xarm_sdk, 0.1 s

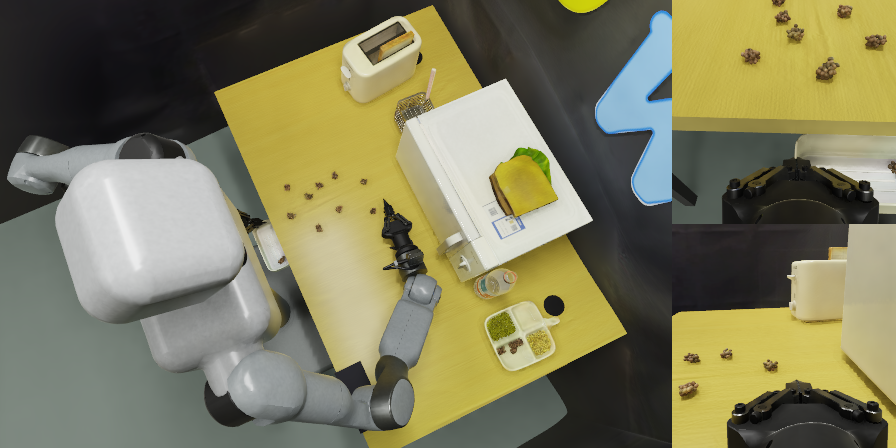R 467 105 26, 11 96 -26, 99 -11 0, 0. L 112 216 -52, 68 -3 -73, 0 -100 4, 1. Camera 163 -211 1361, 10 23 -97, 91 -42 0
right.set_servo_cartesian([466.6, 105.0, 26.1, 179.4, -75.0, 84.2])
right.set_gripper_position(0)
left.set_servo_cartesian([112.5, 216.5, -52.4, 176.8, -42.7, 2.2])
left.set_gripper_position(14)

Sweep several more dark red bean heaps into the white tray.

right.set_servo_cartesian([473.6, 106.3, 14.3, 179.8, -74.9, 83.9])
left.set_servo_cartesian([112.2, 219.7, -52.3, 176.7, -42.7, 2.1])
left.set_gripper_position(0)
